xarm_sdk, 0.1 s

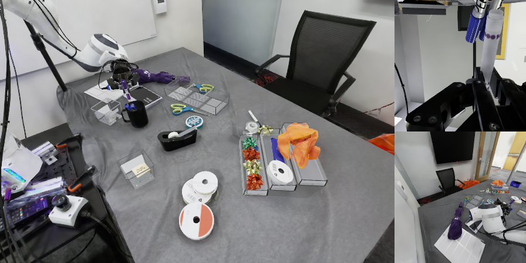R 437 48 203, -26 -96 -8, 97 -26 0, 14. Camera 268 -724 632, 39 62 -68, 82 -57 -6
arm.set_servo_cartesian([437.0, 48.2, 202.6, 177.1, 85.1, 72.2])
arm.set_gripper_position(135)

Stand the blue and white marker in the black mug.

arm.set_servo_cartesian([435.2, 52.6, 179.1, 178.4, 84.9, 73.5])
arm.set_gripper_position(0)
